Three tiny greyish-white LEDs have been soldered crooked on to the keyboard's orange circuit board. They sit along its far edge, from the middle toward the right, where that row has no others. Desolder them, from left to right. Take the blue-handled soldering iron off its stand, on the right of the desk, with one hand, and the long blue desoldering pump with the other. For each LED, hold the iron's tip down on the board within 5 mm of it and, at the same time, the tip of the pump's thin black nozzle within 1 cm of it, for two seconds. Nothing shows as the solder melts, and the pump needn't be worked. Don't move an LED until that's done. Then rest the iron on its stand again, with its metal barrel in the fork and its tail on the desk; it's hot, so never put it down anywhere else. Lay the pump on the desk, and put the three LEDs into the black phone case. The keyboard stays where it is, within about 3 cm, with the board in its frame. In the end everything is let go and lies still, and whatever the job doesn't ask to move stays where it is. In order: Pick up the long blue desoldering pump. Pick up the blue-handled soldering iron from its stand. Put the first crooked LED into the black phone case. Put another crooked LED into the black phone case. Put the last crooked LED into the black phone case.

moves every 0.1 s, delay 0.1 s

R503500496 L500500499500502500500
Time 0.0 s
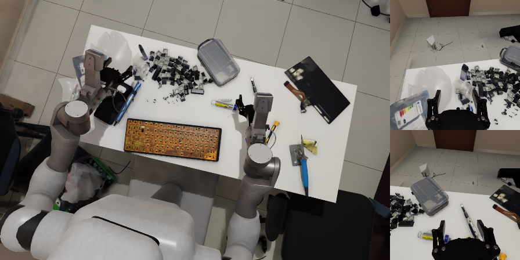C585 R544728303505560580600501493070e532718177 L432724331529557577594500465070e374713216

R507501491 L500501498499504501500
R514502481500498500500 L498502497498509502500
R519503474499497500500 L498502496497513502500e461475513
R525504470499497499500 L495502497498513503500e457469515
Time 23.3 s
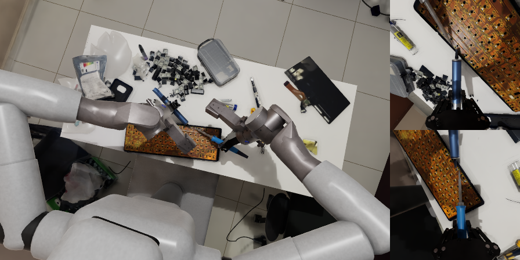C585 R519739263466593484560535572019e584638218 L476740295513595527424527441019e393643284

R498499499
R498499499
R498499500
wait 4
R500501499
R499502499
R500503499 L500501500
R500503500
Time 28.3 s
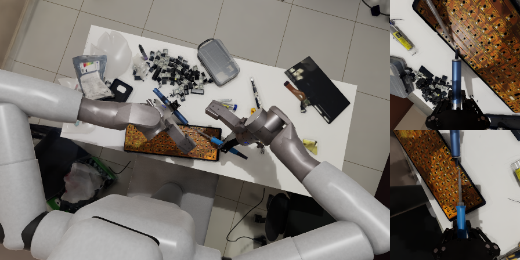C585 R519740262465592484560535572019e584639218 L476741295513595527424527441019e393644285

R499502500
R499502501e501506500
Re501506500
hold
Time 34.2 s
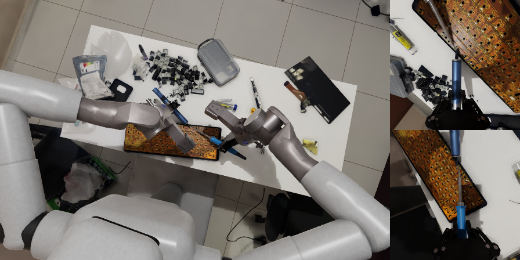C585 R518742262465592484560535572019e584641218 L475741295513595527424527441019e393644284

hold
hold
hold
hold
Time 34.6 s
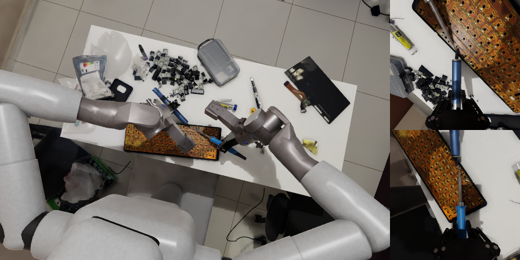C585 R518742262465592484560535572019e584641218 L475741295513595527424527441019e393644284

hold
hold
hold
hold
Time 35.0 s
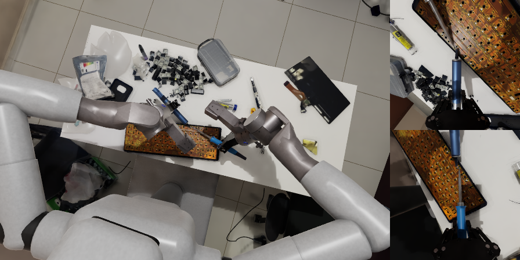C585 R518742262465592484560535572019e584641218 L475741295513595527424527441019e393644284

R500501500
hold
hold
hold
R500501500
hold
hold
hold
R499501500
hold
hold
hold
hold
R500500500
hold
R500501500
R500501499
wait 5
R500501499
hold
hold
hold
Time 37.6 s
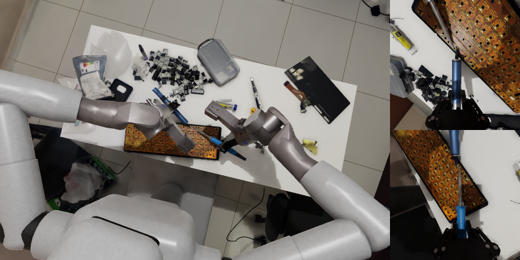C585 R518743262465592484560535572019e584641218 L475741295513595527424527441019e393644284

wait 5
R500499500 L500498501
R500497500 L500497501
R500495500 L500495500501500499490
R500494502501499500490 L501494499
R502495501 L505495500
R505496500 L509497500
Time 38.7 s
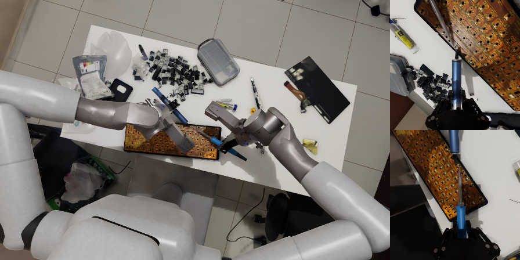C585 R519742262466593484559535573019e585641217 L475739296514595528424528441019e392643284

R510497499 L514499500
R512497499500501501490 L517500499
R510498500 L513500498
R509498501 L510500498499500501490
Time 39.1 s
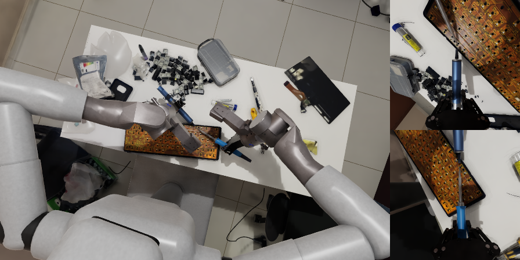C585 R523741261466592484559535572019e586640215 L480738296514595528424528442019e397643285

R508497500 L509501499
R508497500e503506492 L510501499
R506498501e503507493 L508501498
R504499501499501501490 L506503498
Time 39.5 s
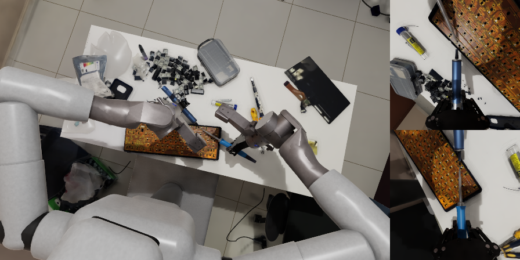C585 R527741260466593484560535572019e587641212 L484738296513595528424527441019e400643285

R505500500 L504505498
R504501501 L502505498
R501501501 L501505498
L500503499
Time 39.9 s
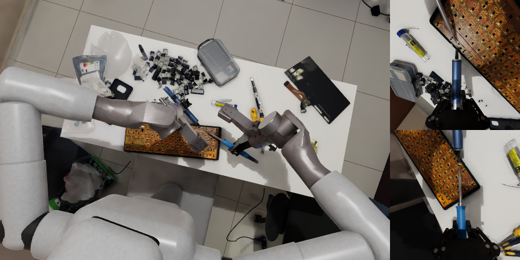C585 R528742260466592483560536572019e587641211 L485740296513595527424527441019e402644286

L500502498
R499499502
R499499502
hold
hold
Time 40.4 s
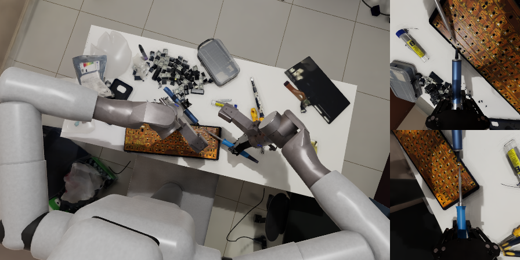C585 R529742260465592483560536572019e587641211 L485740296513595527424527441019e402645286

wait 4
R500501499
R500503499 L500501500
R500503499
R501503500
R501503500 L501501500
R501503500
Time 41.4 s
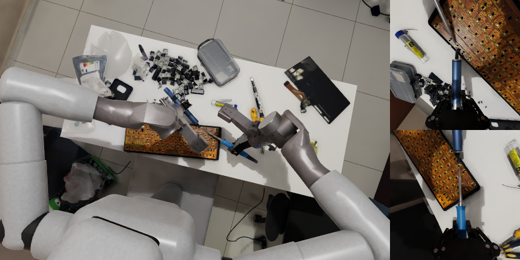C585 R528742260465592483560536572019e587642211 L485741295513595527424527441019e402645286

R500502500
Re501505498
Re501505498
R501502499
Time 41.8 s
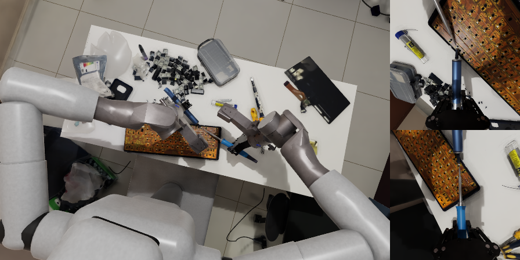C585 R528743260465592483560536572019e587643211 L485741295513595527424527441019e402645286

R501501499
hold
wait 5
R500501500
hold
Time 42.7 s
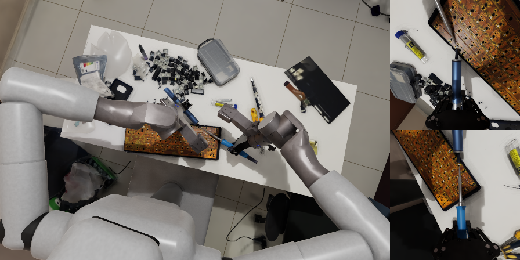C585 R528743260465592483560536572019e587643211 L485741296513595527424527441019e402645286

hold
hold
hold
hold
hold
hold
hold
R500501500
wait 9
R500499500 L500498500
R500497501 L500497500
R500494501 L500494500
R499492500 L500492500
R501488499501500500490 L500490500498497499490
R504485498502501501490 L500491500496495498490
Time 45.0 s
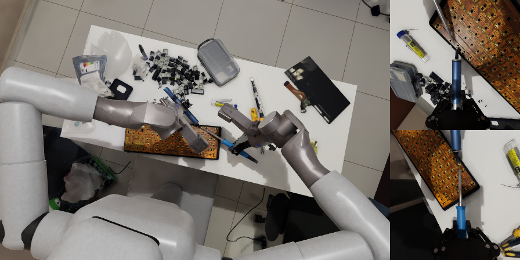C585 R529742260466592483560535572019e588643209 L485739295513596527424527441019e402645286

R512486496504505501490 L501494500494491497490
R519489493506507500490 L500498499492488496490
R527494490508510500490 L500503498491487496490
R531498489510511501490 L500506499491486495490
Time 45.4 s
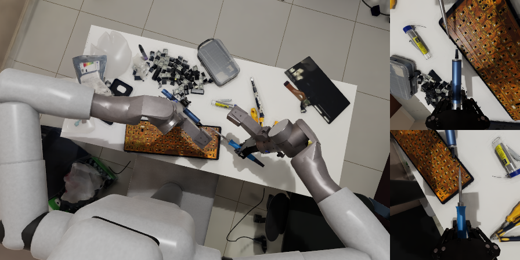C585 R534738259465593490564531570019e590643200 L485737295513597521432524431019e399646286

R521499491507508501490 L501504499494491497490
R519499491506508501490 L500505499494491497490
R527499490509510501490 L501505498492488496490
R522500491507509502490 L499505499493490497490
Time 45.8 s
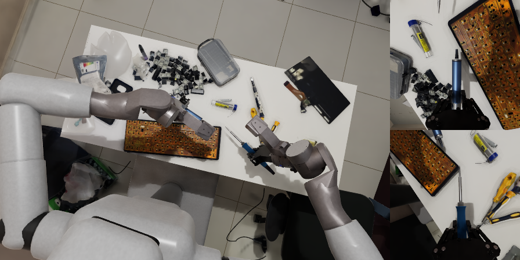C585 R547738255466594508574522564019e590649178 L485740294516598513447519417019e397653285

R521500491507509501490 L500504499493490497490
R527500490509510500490 L500505498492488496490e493511498
R521499491507509501490e486504466 L500505499494491496490e494507498
R521500491507508501490e486498470 L500505500494490497490
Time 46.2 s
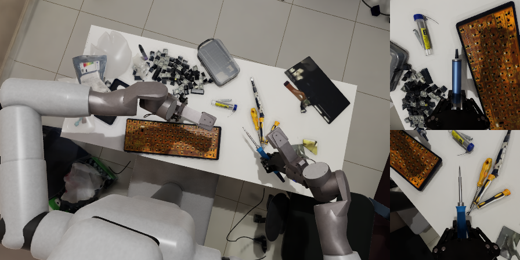C585 R557738252468592521581515557019e586656161 L485742293519598506460513409019e394658284

R529502488508509500490 L500505499492488496490
R525502489506509501490 L500504499493491497490
R525501491507509500490 L500505499493490497490
R530500490509510500490 L501505499492488496490
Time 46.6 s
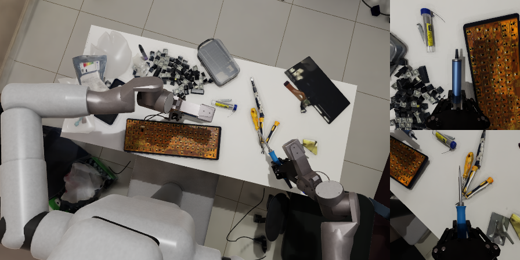C585 R567739248470588536588510547019e579656148 L485744293523597499475505403019e391663283

R525501490507509500490e487492482 L499505499494491497490e493506497
R525501491507509500490e490487485 L500507499495493497490e495502498
R530502488508510500490 L500508501496493498490
R526503488506509500490 L498508500496494499490
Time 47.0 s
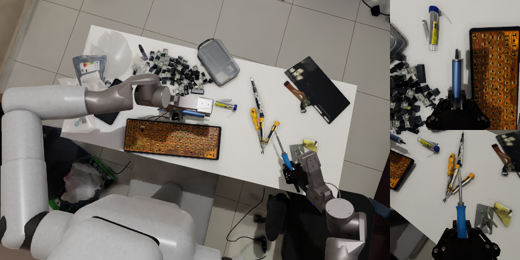C585 R578739246476583550593504537019e574654140 L485747293528596495487498401019e389667282

R522503490506508500490e493490492 L500508499497497499490
R523501493507508500490e497486496 L500509500
R524504488504508500490 L500509500499499499490e500497501
R518505492504506500490 L500508499e501494502
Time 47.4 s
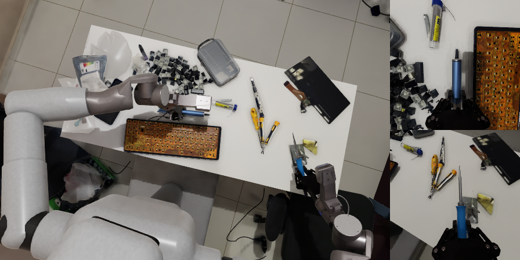C585 R587740243482578560596502527019e570651137 L485750293529596493491495400019e389670281

R513506496504505500490e504490503 L500506501
R510506498503504501490e507486507 L501504500
R505506496501501500490 L501503500
R503506498 L501503499
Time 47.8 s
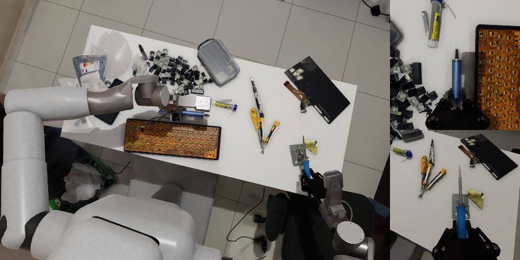C585 R594742241487574566598500519019e571648138 L485753293529595493492495400019e389668281

R501506500501501500490e508491509 L501503500e502492503
R500506502e510489511 L501503500e502490503
R499507500 L499501502
R499505501
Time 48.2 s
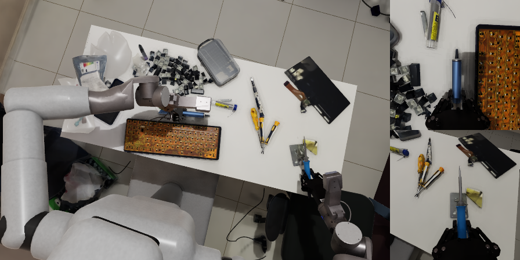C585 R595744241488574567598499518019e574645140 L485754293530595492492495400019e390667282

R499504502 L499502500
R499502501e506494507
R499500501e505493506 Le501494502
Le501494502
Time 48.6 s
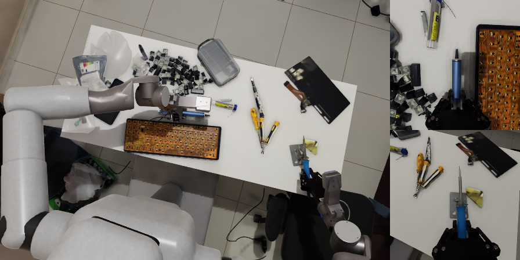C585 R595746241488574567598500518019e575644142 L485754293530595493492495400019e390666282

L498501500
R499498502 L499501500
R499498502 L499501499
R499499502 L499501499
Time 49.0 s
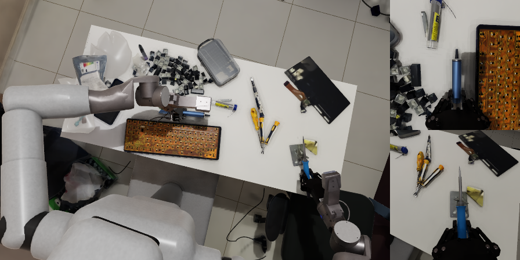C585 R595746241488574566598500518019e576644143 L486754293530595493491495400019e391665282

hold
hold
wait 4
R500501500 L499501500500500500514
R500502501 L499501500500500500508
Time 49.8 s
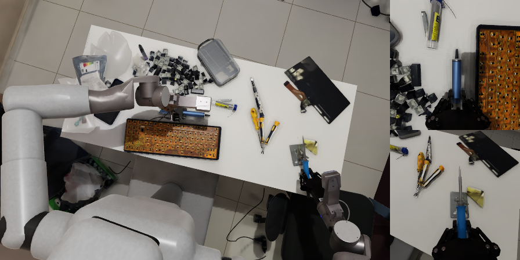C585 R595746241488574567598500518019e576643143 L485754293530595493492495400020e391665282

R501504500 L499501499500500500505
R501506500e507495509
R501507500e508494511 L501498500e502491502
R500509499 L501497500e502489503
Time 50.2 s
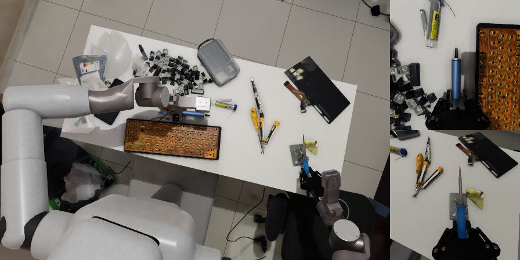C585 R595747242488573567598500518019e577643145 L485755293530595493492495400026e391665282

R501507499 L500492501
R500506499 L502488500
R500504498499500501519 L502483499501498501500
R500503498499500501519e504495506 L501480497501496502500
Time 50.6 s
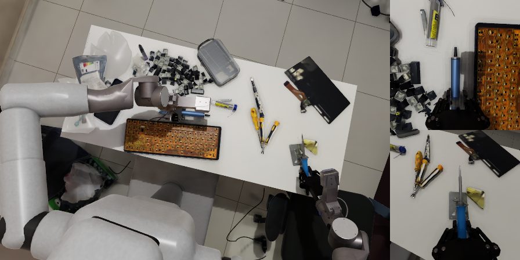C585 R595749243488573567598500518020e579643147 L484753292528596493492495400026e391662283

R500502498499500500515e503494506 L501481493501493504485e504493502
R500502497 L499484490502490506485e507499502
R500496495 L499487487503489508491
R501491494 L499490482503488509500
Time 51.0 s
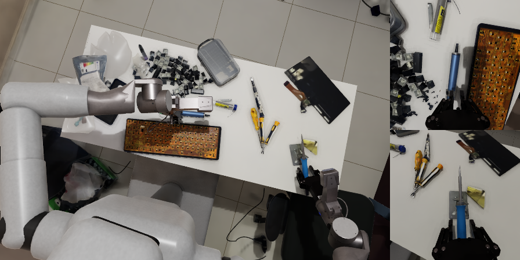C585 R595749242488574566598500518036e579641148 L482747289520598498506496400013e393661284

R502484493 L497491484504488511500
R502480491e491484492 L495491485504487512500e534459507
R502477491500500500533e491480493 L496495488504489510500e534454505
R501480491500500500533 L494497498505493507500e527463501
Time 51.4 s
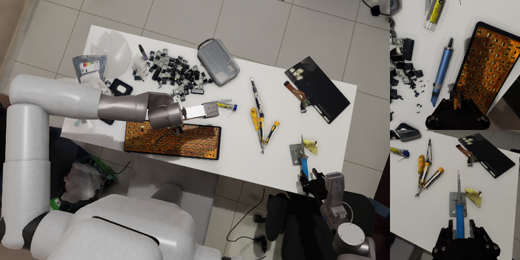C585 R596743240488573567598500518036e577638145 L481745282508600500522498403012e401655285

R501484492500500500521 L495499500503495505500
R501486495499500500505 L498501500502497503500
R501488497 L500503501
R500490499e498486503 L500503500501498501500e508488499
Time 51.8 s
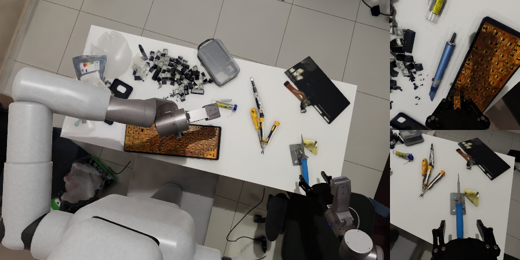C585 R596735238487574566598500518069e573633142 L480746280500600505529505405012e409645286

R500492498e500485505 L500503500e510486498
R500495496 L499500502
R500494497 L499501503
R500493499 L501502502
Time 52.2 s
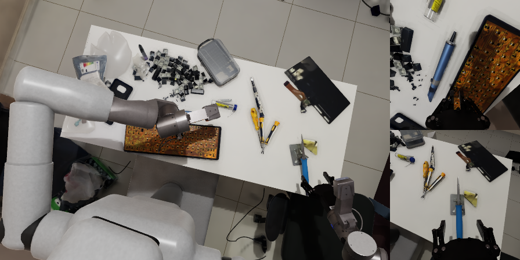C585 R596732237488574567598500518069e572630142 L479747280499600505531505405012e411643285

R500494499 L501502501
R500497499e500492504
Re501493505 Le504494499
R499502499 Le504493499
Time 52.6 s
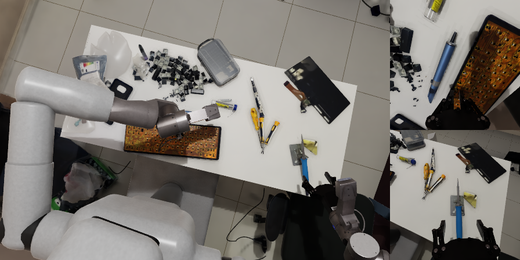C585 R596730237488574567598500518069e572628142 L480748280499600505531505405012e412643285

L500498502
hold
hold
hold
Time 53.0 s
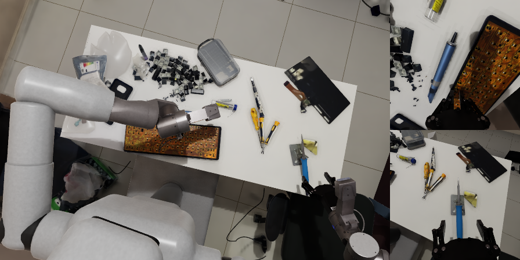C585 R596730237487574566598501518069e572627142 L480748280499600506531506405012e412642285

hold
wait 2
L500502500
L500504501
L500506501
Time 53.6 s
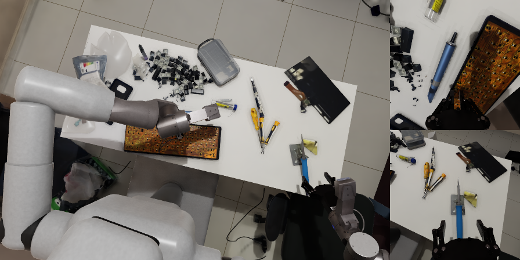C585 R596730237487574566598500518069e572627142 L480748280499600506531505405012e412642285

L500507501
L500507500
L500506501
L500505500
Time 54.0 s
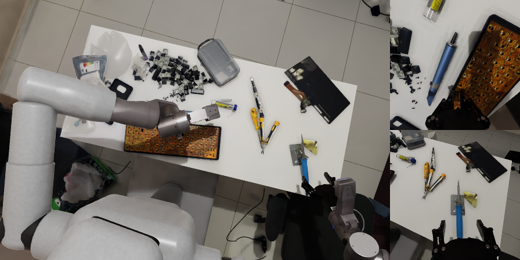C585 R596730237487574566598500518069e572627142 L480750280499600506531506405012e413643285

L500505501
L500504501
L499504501
L499504500500500500494
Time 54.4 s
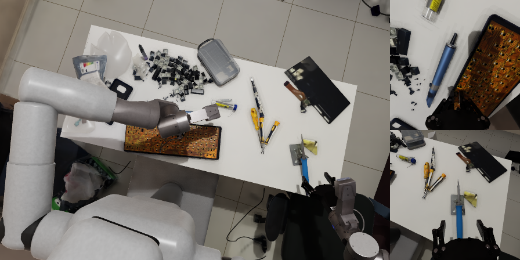C585 R596730237487574566598500518069e572627142 L480751280500600505531505405011e413644285

L499503500500500500494
L498503501
L498502501
L498501501
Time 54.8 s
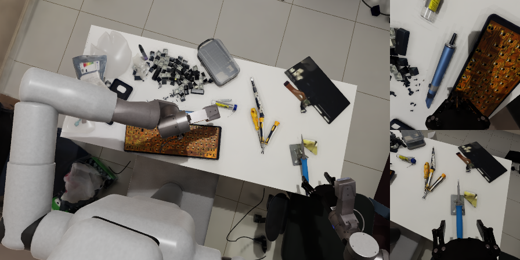C585 R596730237487574566598500518069e572627142 L480752280500600505531505405002e413645285

L499501501
L499500501
L499499501
L499493501
L499487500
L500485500
L501485500
L501491501e502489499
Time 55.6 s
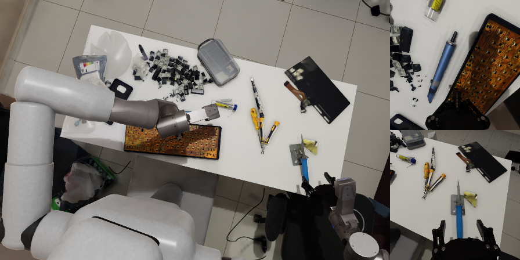C585 R596730237487574566598500518069e572627142 L479748280499600505531505405002e412642285

L502495501e503493499
L501498501
hold
hold
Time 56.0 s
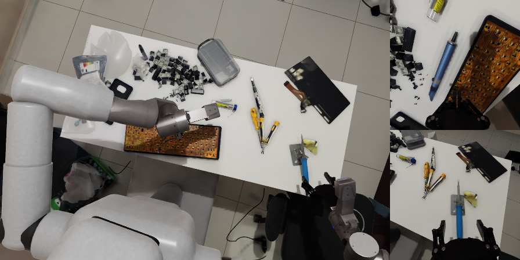C585 R596730237487574566598500518069e572627142 L479747280499600505531505405002e412640285

hold
L496499499
L492499498500502500500
L481499498500505500500
L473500497499507501500
L466500498499509501500e471493499
